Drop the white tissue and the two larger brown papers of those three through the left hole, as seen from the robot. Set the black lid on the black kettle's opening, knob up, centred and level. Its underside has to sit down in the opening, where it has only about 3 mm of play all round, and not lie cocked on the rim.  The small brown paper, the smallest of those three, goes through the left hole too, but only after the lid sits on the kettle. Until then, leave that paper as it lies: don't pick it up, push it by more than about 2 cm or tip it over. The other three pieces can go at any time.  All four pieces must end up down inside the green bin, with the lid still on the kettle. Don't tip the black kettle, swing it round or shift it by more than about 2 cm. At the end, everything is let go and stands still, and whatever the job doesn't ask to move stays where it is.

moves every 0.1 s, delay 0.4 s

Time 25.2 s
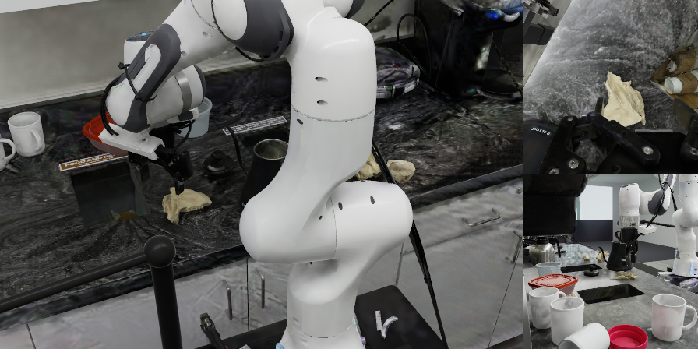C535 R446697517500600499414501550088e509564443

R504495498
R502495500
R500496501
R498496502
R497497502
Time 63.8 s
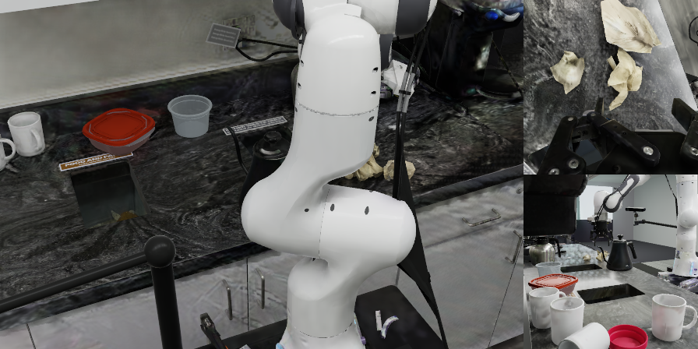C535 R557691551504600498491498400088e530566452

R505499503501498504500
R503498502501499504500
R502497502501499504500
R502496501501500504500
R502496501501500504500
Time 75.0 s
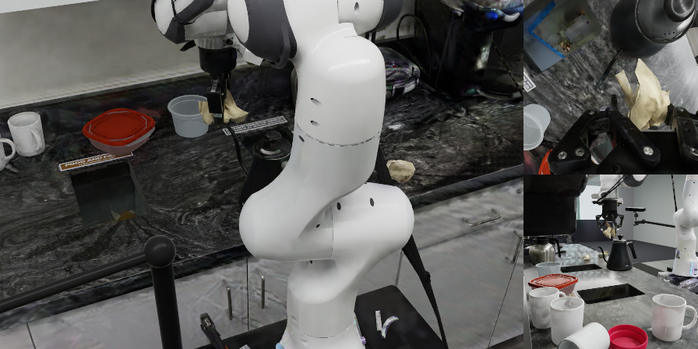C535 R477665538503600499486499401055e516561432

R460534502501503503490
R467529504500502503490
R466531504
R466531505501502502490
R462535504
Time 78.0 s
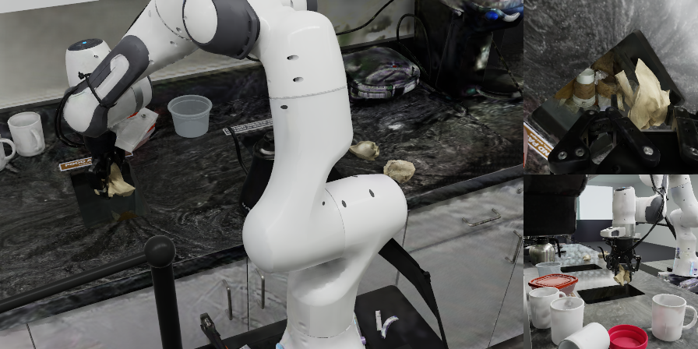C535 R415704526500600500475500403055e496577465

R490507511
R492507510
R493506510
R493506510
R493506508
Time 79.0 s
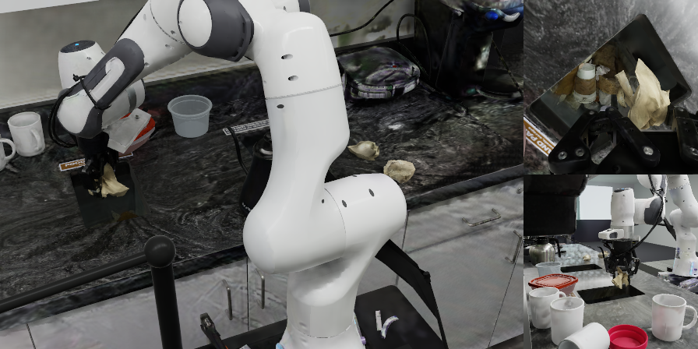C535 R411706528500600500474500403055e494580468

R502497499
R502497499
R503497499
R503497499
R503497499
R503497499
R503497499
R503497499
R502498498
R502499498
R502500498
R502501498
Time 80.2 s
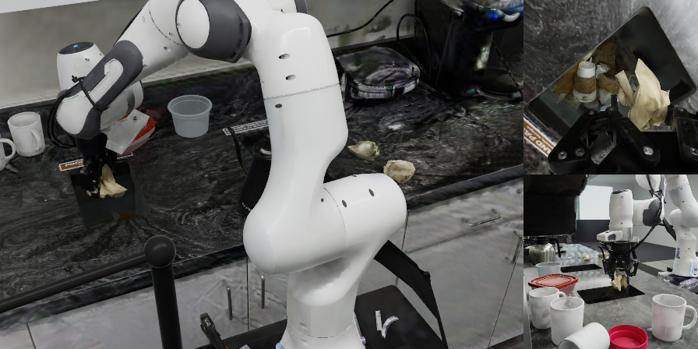C535 R410707529500600500474500403055e493581469

R502501498
hold
hold
hold
hold
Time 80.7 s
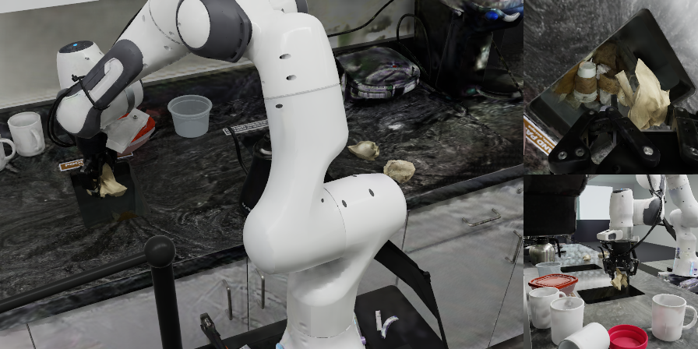C535 R410706529501600500474500403055e493581469

hold
R499500501500501501534
R499500500500501501534
R499498500500501501534
R498496500499501501525
R513493500499500501511
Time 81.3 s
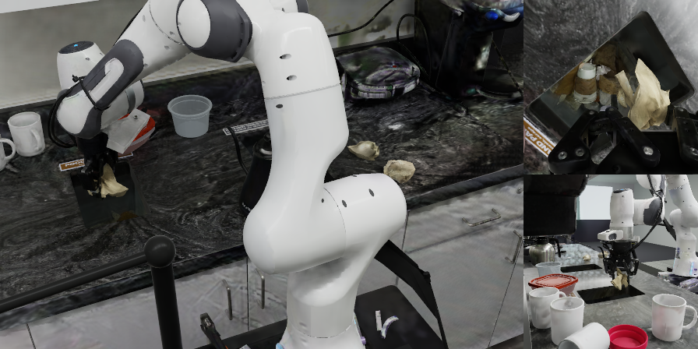C535 R411706529501600500474500403055e493581469

R528490499
R541487498
R536488496
R536484494
R535482493498498502500
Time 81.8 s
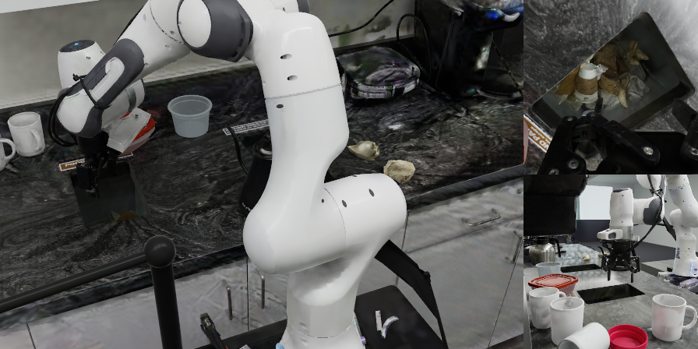C535 R412706529501600501474501404088e494580468

R537480494498497502500
R529483495499497502500
R537475499499498503500
R544467501498498503500
R552457506498497503500
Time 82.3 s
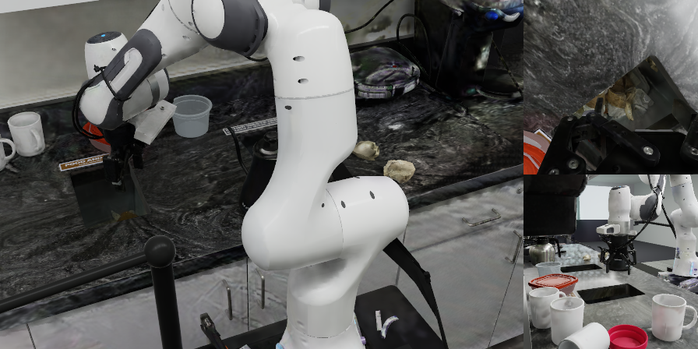C535 R427701531502600501473501404088e501573462

R559450509499497502500
R560446510499497501500
R558445509498497501500
R550453508498497502500
R542462507498497502500
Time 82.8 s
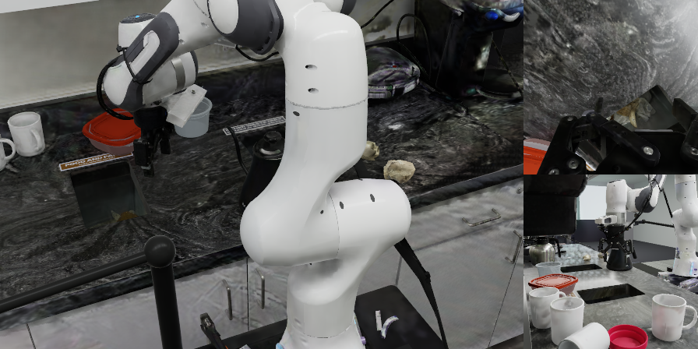C535 R444691534501600501474501404088e508567452

R536470507498497503500
R523480504497497503500
R524484506497497503500
R527486508497497503500
R532485511497497503500
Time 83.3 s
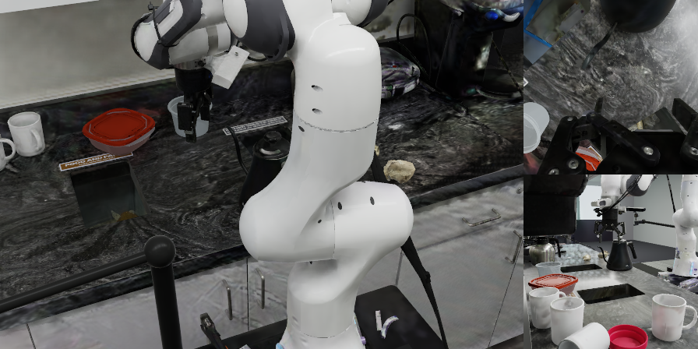C535 R467674540502600502474503403088e514562439

R525486510497497503500
R526488511498497503500
R527490513498497503500
R532491516498496503500
R526492514498496503500
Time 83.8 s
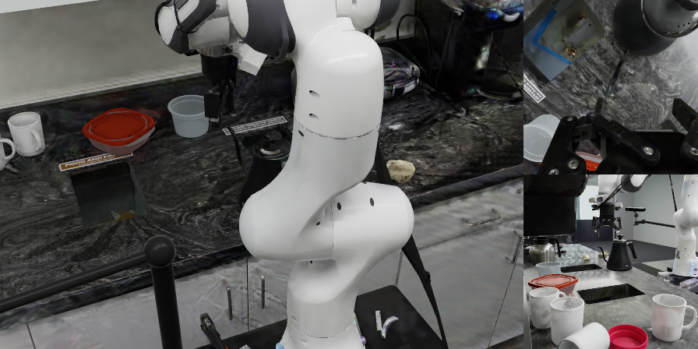C535 R480669543503600502475502403088e516562436

R528494516498496503500
R528496518498497503500
R532498521497496503500
R525499519497497503500
R527504522497496503500
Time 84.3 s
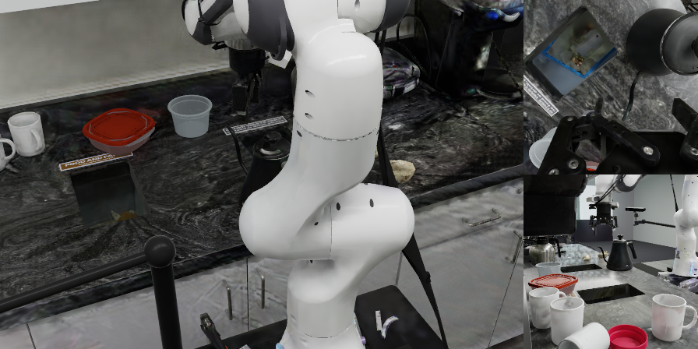C535 R494668547503600502475502403088e518562436

R528509524497496502500
R532513527497496502500
R525512527497496502500
R527516529498496502500
R529518531499496502500
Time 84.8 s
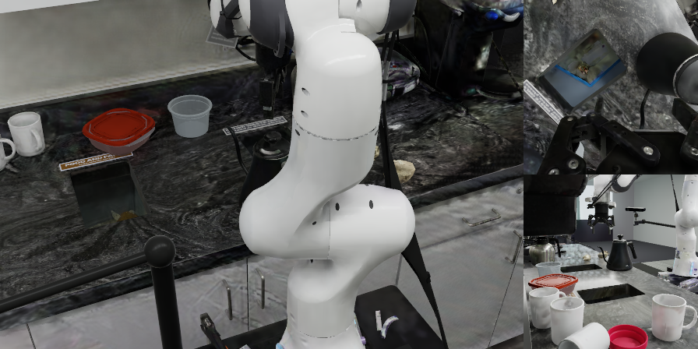C535 R508667551502600502476502403088e520562437

R533521532499496502500
R527519529499496501500
R529521530499496501500
R530522531499496501500
R534524533499496501500
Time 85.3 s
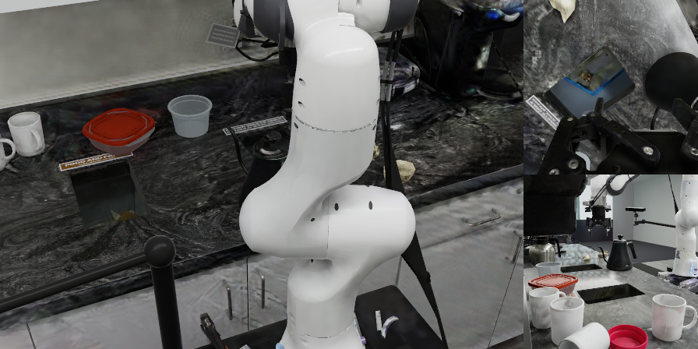C535 R520671555501600500476501403088e522563442

R529521530499496501500
R531523530499496501500
R532524531499496501500
R535525532500496501500
R529522530500497501500
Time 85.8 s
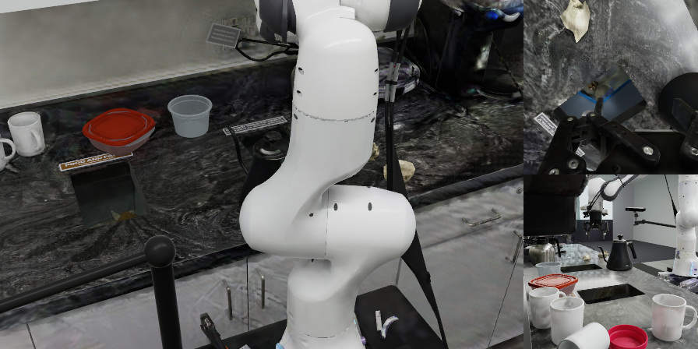C535 R532677560501600500477500403088e525565450

R531524530499497501500
R532525531499496501500
R535526532499496501500
R530524530500496501500
R527523528500497501500
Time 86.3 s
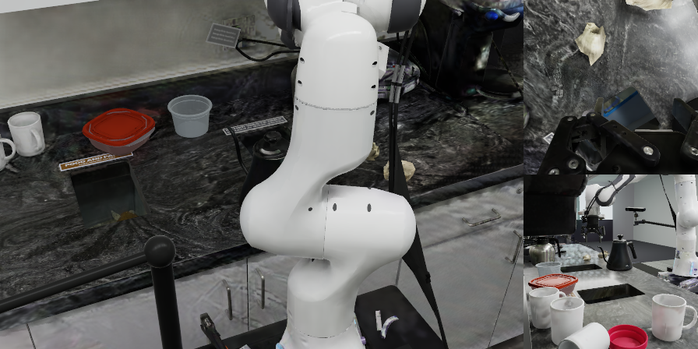C535 R545683565501600500477500403088e528568458

R523521527500497501500
R519519525500496502500
R517517524500496502500
R514516522500496502500
R512514521500497502500
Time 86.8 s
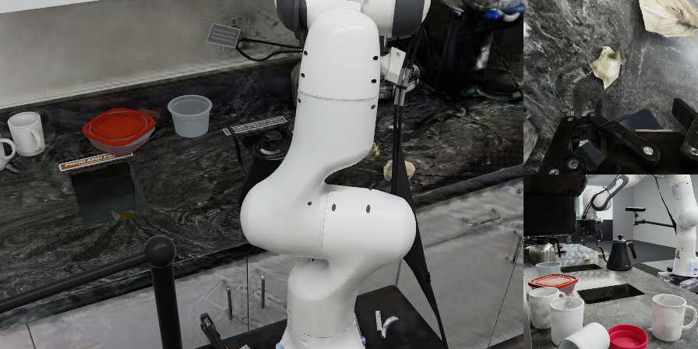C535 R557690570501600500478500403088e532572465

R509514520500497502500
R508513519500497502500
R508513518500497502500
R508513518500497502500
R506512517500497502500
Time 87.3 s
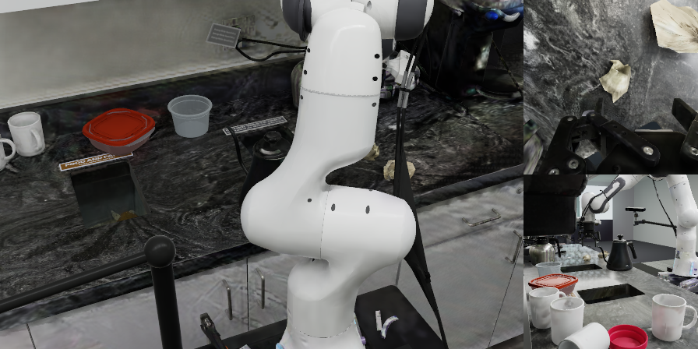C535 R563693573502600500479500402088e534575469

R504511516500497502500
R502511515500497502500
R501510515500497502500
R500509513500498502500
R500506511
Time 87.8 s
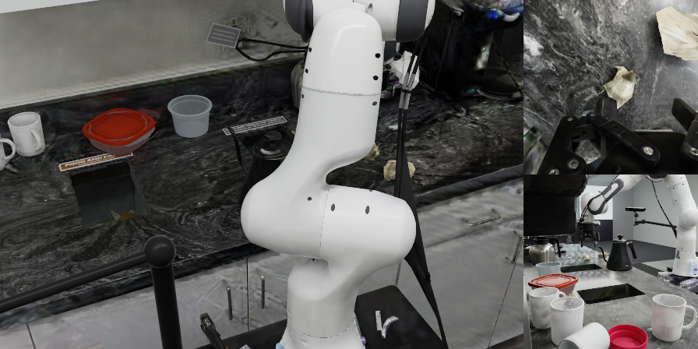C535 R565694574502600500479500402088e535576471

R499502507
R499499502
R499497499
R499496496
R499497495
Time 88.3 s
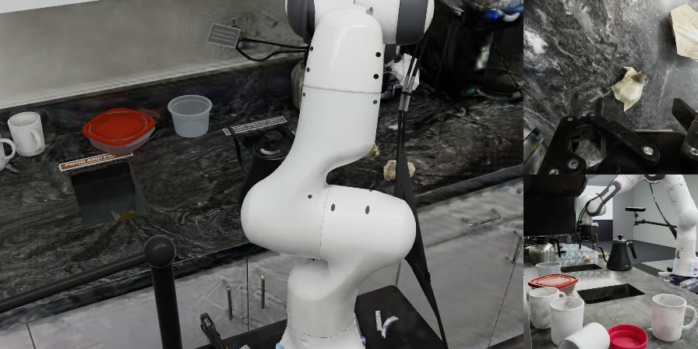C535 R566697578501600500481500402088e536579474

R499497495
R499497496
R498497497
R499497497
R499497497
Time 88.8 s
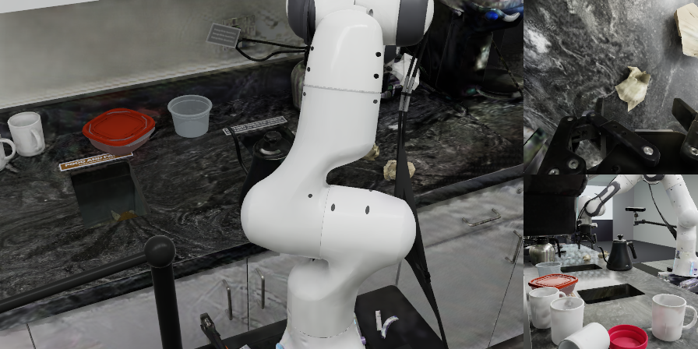C535 R566697579500600500481500402088e536580475

R499497497
R499498497
R499499497
R499501497
R499501497
R499501498
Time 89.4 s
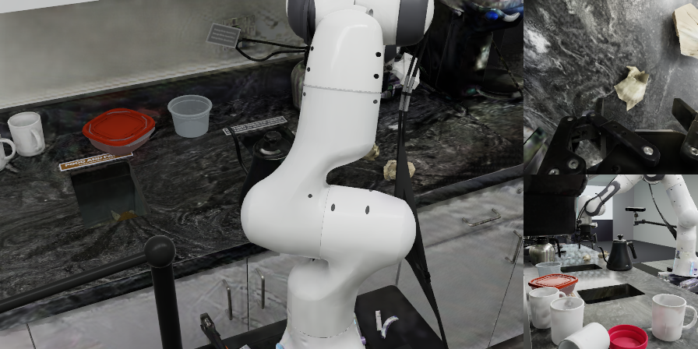C535 R566696579500600500481500402088e536579475

hold
hold
hold
hold
hold
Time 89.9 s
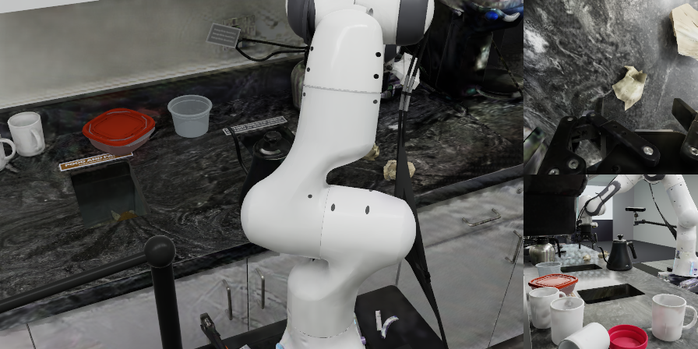C535 R566696578500600499481499402088e536579475

hold
R500515501
R500525501
R499533501
R500530503
R500529506
R501527508
R501525508
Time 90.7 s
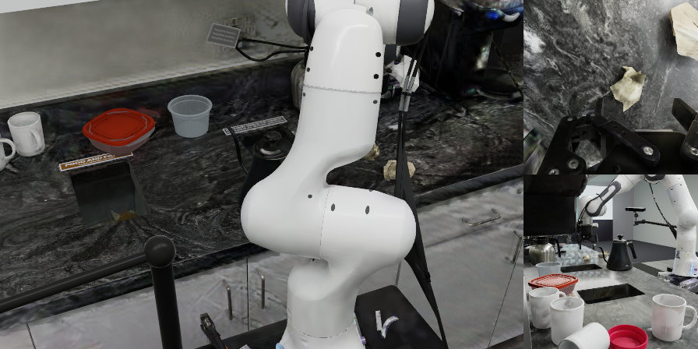C535 R566698577500600499481499402088e536579475

R500524508
R500522508
R500520508
R500519508
R500519508
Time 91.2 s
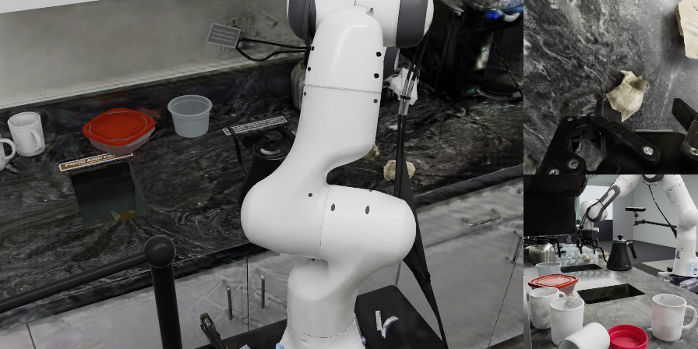C535 R565706576500600499481499402088e537581477

R500518508
R500516508
R500513508
R500511508
R500509508
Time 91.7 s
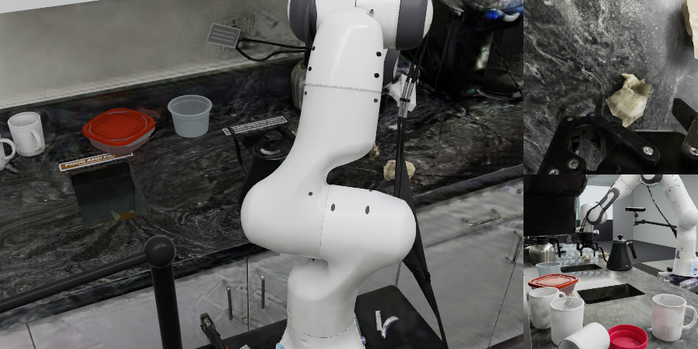C535 R566710576500600499481499402088e537582479

R500509508
R500509507
R501507507
R501504506
R502500505
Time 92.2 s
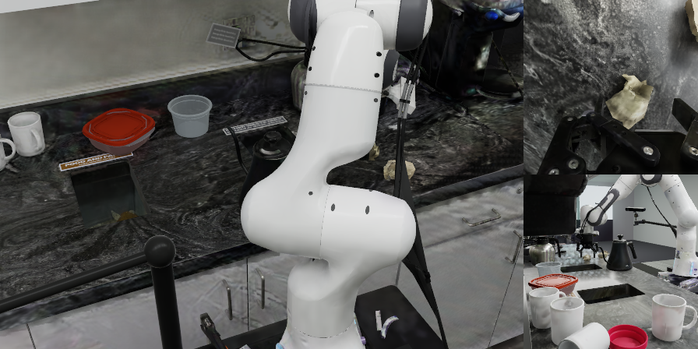C535 R565712576500600499481499402088e537583479

R501498503
R501498501
R500498498
R500499497
R499499497
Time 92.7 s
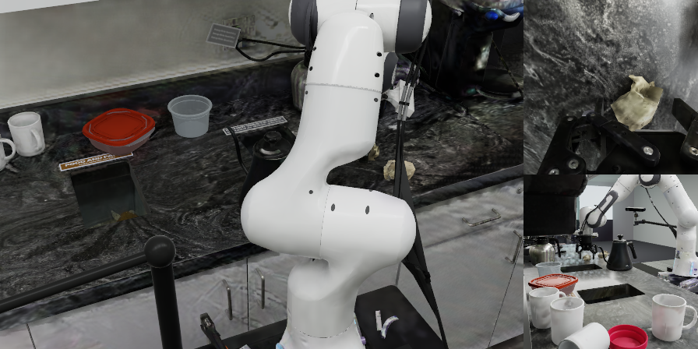C535 R565714578500600500481500402088e538585481

R499499497
R499499497
R499499497
R499499498
R499499498
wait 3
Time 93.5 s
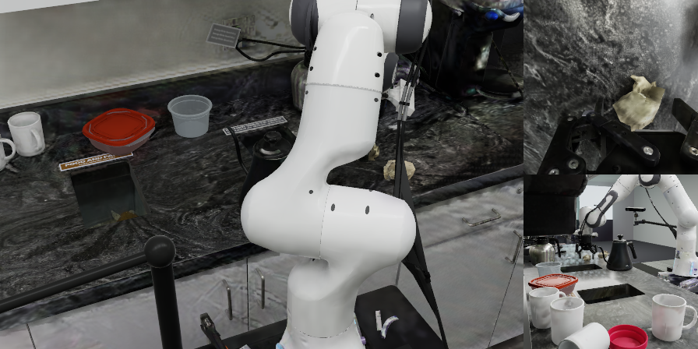C535 R566714578500600500481500402088e538585481

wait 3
R500498499500500500460
R500498499500500500460
R500498499500500500460
R500498499500500500460
R500498498500500500460
R500497500500500500460
R500497500500500500460
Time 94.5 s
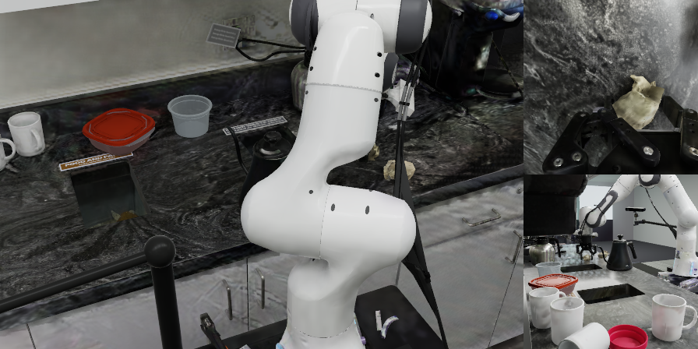C535 R566714578500600500481500402061e538585481

R500497500500500500460
R500497500
R500498500
R500498500
hold
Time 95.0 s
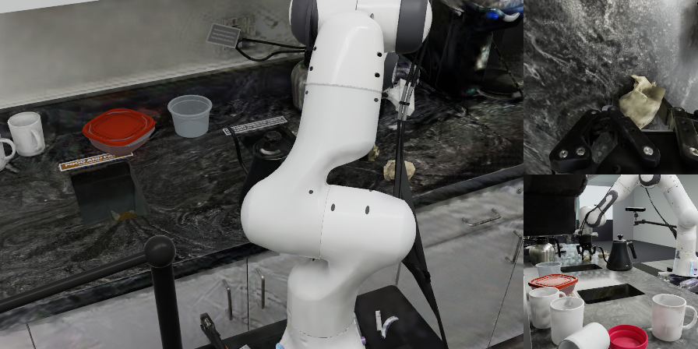C535 R565713578500600499481499402051e538585481

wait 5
R486482494
R472464488
R457449481
R447441474
R442442469
R442446466
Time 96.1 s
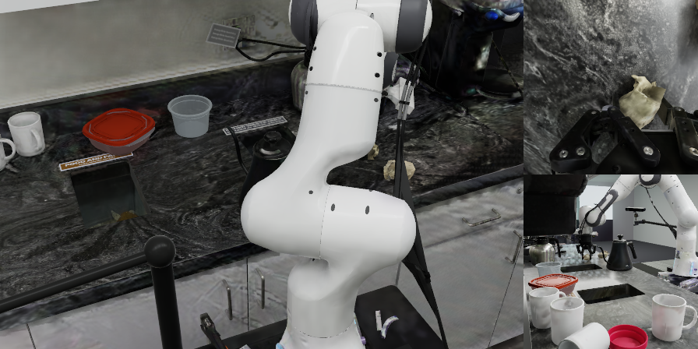C535 R564711578500600499481499402051e537584479

R444450465
R446453466
R447454468
R447455469
R453462472
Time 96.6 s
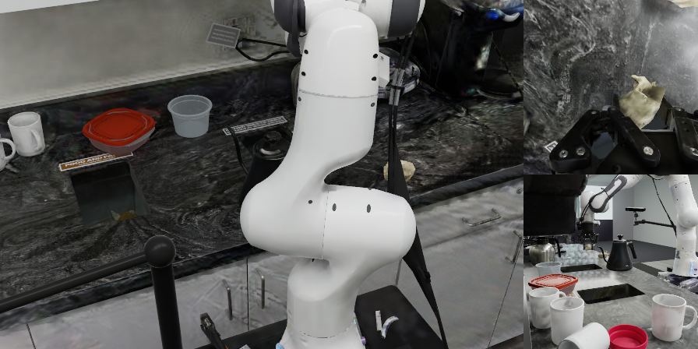C535 R544691572498600499482499402051e530572466

R458469475
R463476478
R475485485
R474489485
R471491485
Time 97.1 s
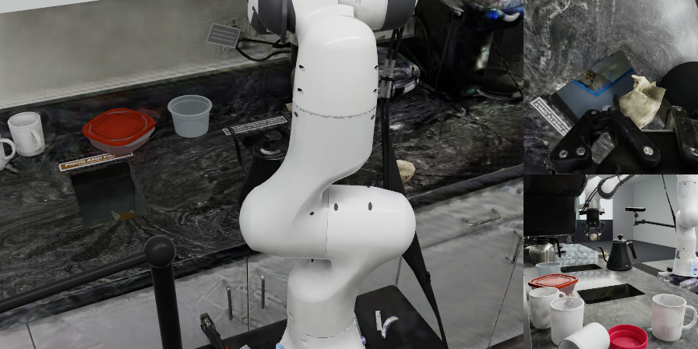C535 R522673562498600499482498402051e524565450

R464491483
R470492485
R467493484
R466495483
R461497482
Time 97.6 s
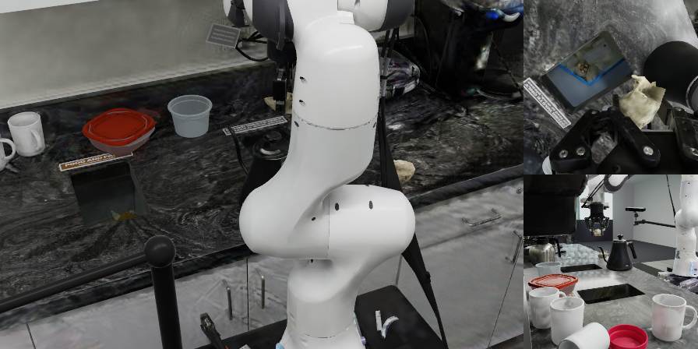C535 R510667556499600498482498402051e521563443

R468498485
R466500484
R465502484
R460503483
R467503486
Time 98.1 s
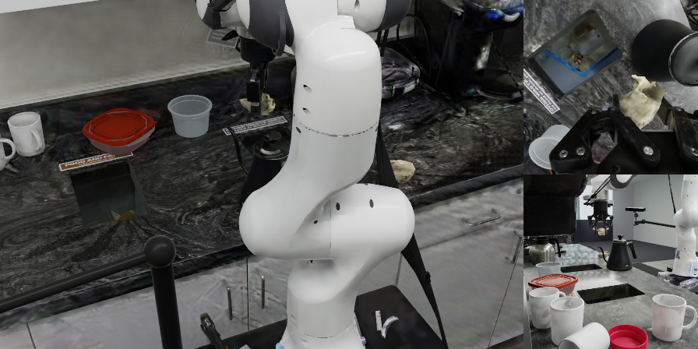C535 R496665550500600498483498402051e519562439

R465506487502502501490
R464510488502502501490
R460514488503502501490
R466513492503502502490
R466518493503502502490
